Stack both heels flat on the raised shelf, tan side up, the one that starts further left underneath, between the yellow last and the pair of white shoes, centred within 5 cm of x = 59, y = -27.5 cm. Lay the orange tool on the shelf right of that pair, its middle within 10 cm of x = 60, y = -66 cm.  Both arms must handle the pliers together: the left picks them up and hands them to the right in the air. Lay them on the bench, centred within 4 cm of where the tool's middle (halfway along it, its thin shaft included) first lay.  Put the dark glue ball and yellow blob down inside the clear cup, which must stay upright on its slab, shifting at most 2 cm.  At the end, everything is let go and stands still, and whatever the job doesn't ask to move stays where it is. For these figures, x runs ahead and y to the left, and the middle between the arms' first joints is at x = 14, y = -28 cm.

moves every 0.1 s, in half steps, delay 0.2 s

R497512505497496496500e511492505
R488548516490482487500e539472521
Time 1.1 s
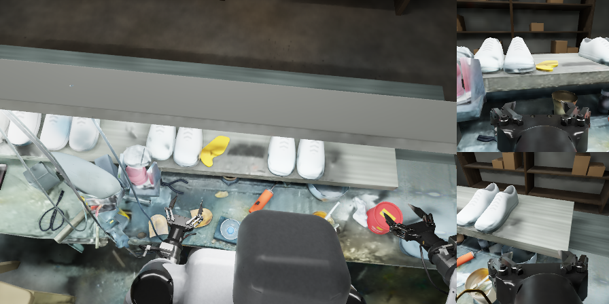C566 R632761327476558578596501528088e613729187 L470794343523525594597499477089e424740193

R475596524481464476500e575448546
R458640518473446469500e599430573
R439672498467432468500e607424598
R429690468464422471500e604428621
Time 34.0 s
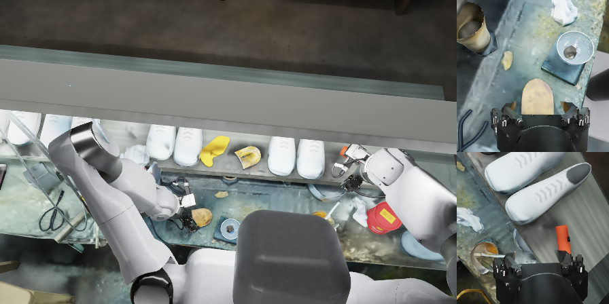C566 R598757351503596527558476578076e602629258 L475827331532594508524500403088e421671332

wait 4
L508512503
L515526506
L517534506
L515538504
L510534503
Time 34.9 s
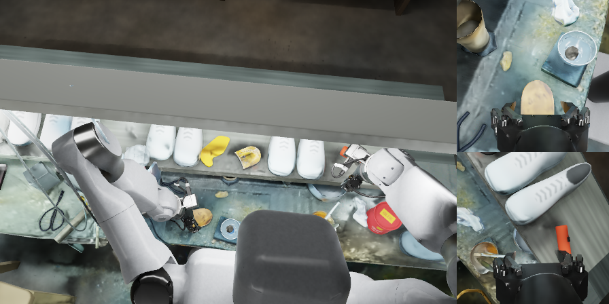C566 R598757351503596527558476578076e602629258 L477831332533594509525500403088e421675334

L508530503
L505518503500500500469
L503506504500500498469
L503500504500500500477
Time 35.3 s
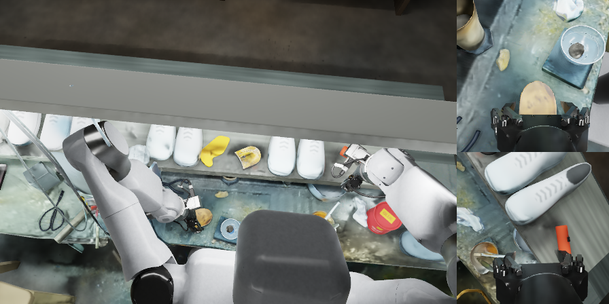C566 R598757351503596527558476578076e602629258 L478837332533594508525500403080e423681338

L500500502500500500488
L500500502500500500488
L502500502500500500488
L504476501
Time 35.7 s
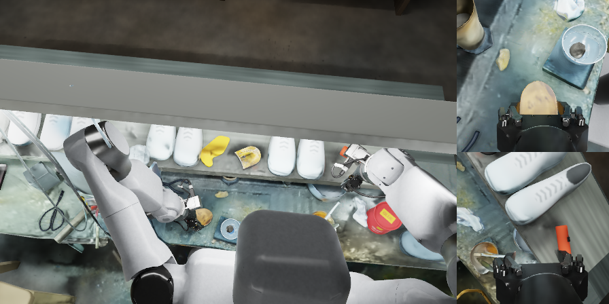C566 R598757351503596527558476578076e602629258 L478837332533594508525500403070e423680338

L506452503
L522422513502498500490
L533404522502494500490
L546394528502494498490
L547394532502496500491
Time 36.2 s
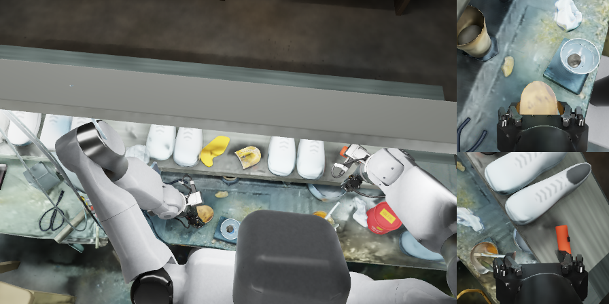C566 R598757351503596527558476578076e602629258 L482823334532594509528500404066e423669332

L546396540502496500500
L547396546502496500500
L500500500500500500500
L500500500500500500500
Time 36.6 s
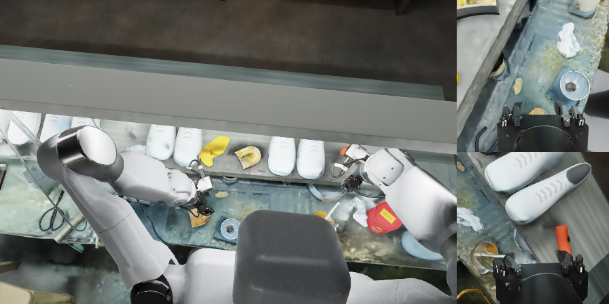C566 R598757351503596527558476578076e602629258 L489806340532594509532499405057e424656323

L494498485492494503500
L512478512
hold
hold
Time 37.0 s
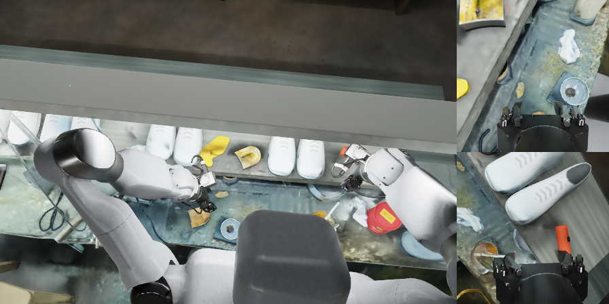C566 R598757351503596527558476578076e602629258 L491803341532594510533499405057e424653321

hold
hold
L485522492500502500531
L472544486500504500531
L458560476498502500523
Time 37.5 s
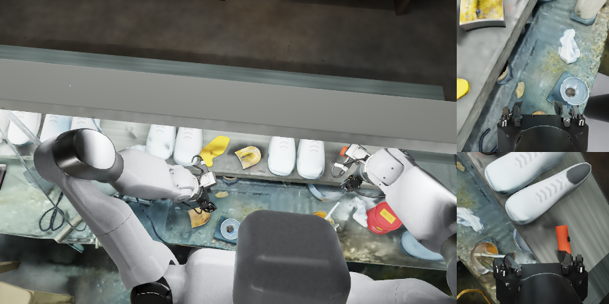C566 R598757351503596527558476578076e602629258 L490804341532594510531500405065e424654322

L456562478500500500506
L458560476
L471540482
L478532487498500500500
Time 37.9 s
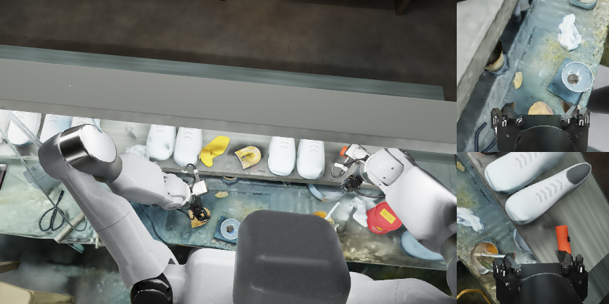C566 R598757351503596527558476578076e602629258 L483815337532594510530501404087e422661326

L481530491
L476532489
L481526491500500500500
L485522494
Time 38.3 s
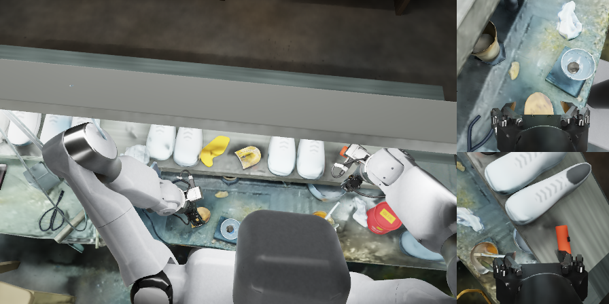C566 R598757351503596527558476578076e602629258 L479821335532594510529500404087e421666329

L489518493
L489514493
L489514493
L489514495500500500500
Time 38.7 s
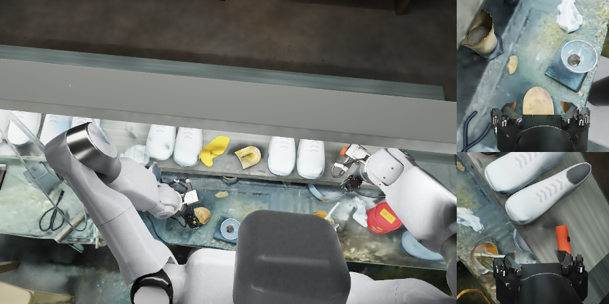C566 R598757351503596527558476578076e602629258 L477824333532594510528500404088e420669330

L489514495
L492510497
L494506499
hold
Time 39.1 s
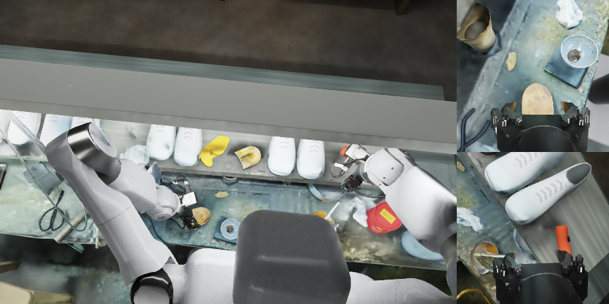C566 R598757351503596527558476578076e602629258 L475826333532594510528501404088e419671331

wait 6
L504514499500498498500
L506528501500494498500
L508536503500494500500
L511536505500494500500
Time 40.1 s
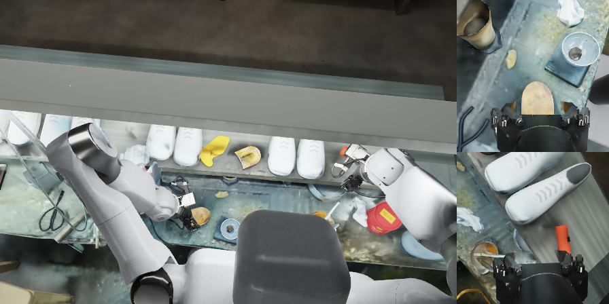C566 R598757351503596527558476578076e602629258 L475829333532594510530500405088e419674332

L508532503
L506528503
L505516503500502500469
L502506502500502500469
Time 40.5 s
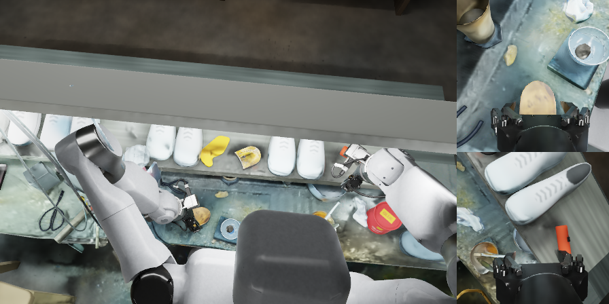C566 R598757351503596527558476578076e602629258 L476836333532594511533500406088e419680336

L504500501500500500477
L504500499500500500487
L504500499500500500487
L504500499500502500487
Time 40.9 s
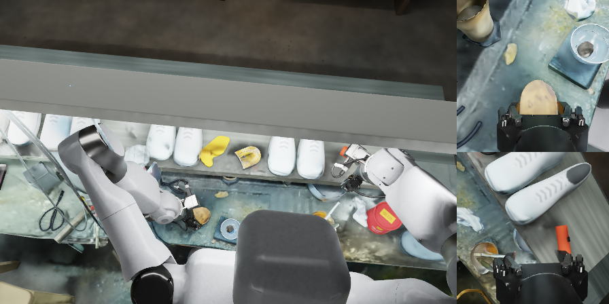C566 R598757351503596527558476578076e602629258 L476837333532594511533500406070e420681336

L506476501
L508452503
L528422514500498500490
L545406520
L563394530504500497490
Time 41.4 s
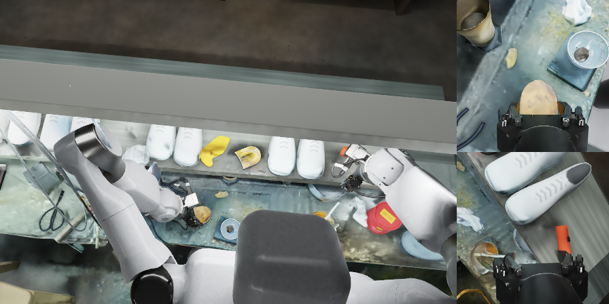C566 R598757351503596527558476578076e602629258 L477831334531594510533499406070e420676334

L561394534504498499490
L558396538
L557398545504500497490
L554400551
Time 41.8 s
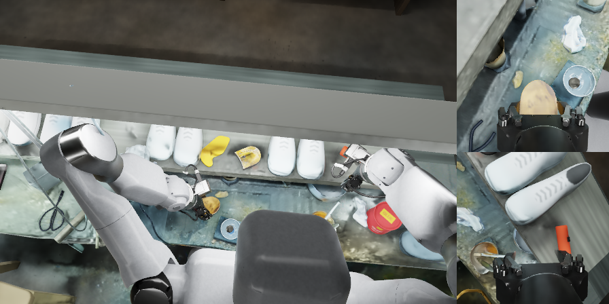C566 R598757351503596527558476578076e602629258 L487812339531594511536499407070e422660325

L551400558504498499490
L551400563
L551402563504498501490
L559414573
